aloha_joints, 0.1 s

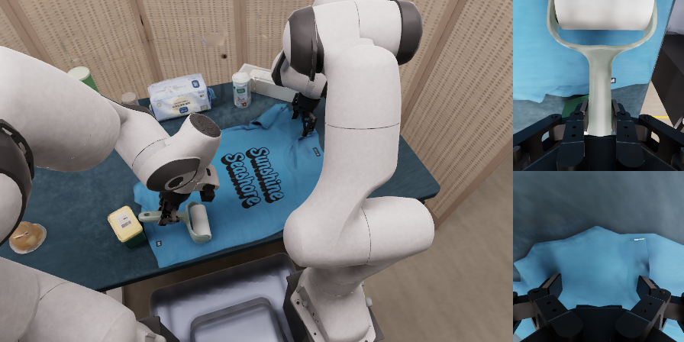R joints -10 34 -7 -116 23 144 10, 561 -392 11, 0 18 -98, -100 0 0, 85. L joints -35 -8 -5 -159 27 130 -15, 274 107 110, 1 46 -89, -100 1 -1, 24. Camera -198 -10 861, 57 -17 -80, -29 -96 0
[-0.605, -0.142, -0.094, -2.771, 0.473, 2.267, -0.270, 0.28, -0.173, 0.588, -0.117, -2.025, 0.410, 2.512, 0.172, 1.00]

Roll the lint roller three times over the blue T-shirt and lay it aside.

[-0.659, 0.023, -0.154, -2.612, 0.379, 2.266, -0.337, 0.00, -0.178, 0.625, -0.107, -2.012, 0.420, 2.540, 0.159, 1.00]
